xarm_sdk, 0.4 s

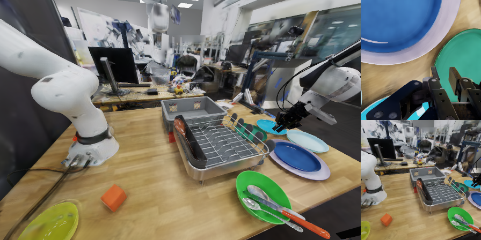R 606 -130 84, 13 38 -92, 45 80 40, 22. Camera 272 552 469, 80 -25 -55, -28 -96 2
arm.set_servo_cartesian([605.5, -129.6, 84.0, 156.5, -3.6, 152.2])
arm.set_gripper_position(206)

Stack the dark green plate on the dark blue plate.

arm.set_servo_cartesian([626.7, -144.2, 75.0, 155.4, -1.0, 149.9])
arm.set_gripper_position(199)
